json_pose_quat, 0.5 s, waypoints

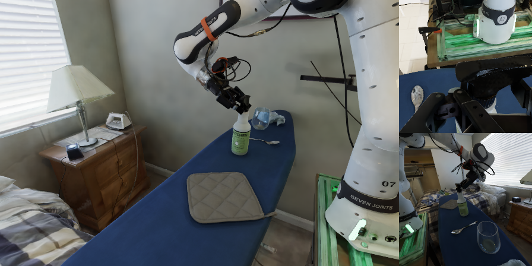R 382 -133 190, -83 9 -55, 14 99 -4, 57. Camera 181 589 429, 44 -80 -42, -88 -48 -1
{"arm": {"position": [0.382, -0.133, 0.190], "rotation": [0.472, -0.070, -0.879, -0.014], "gripper": 0.057}}

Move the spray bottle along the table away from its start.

{"arm": {"position": [0.385, -0.125, 0.189], "rotation": [0.472, -0.072, -0.878, -0.015], "gripper": 0.074}}
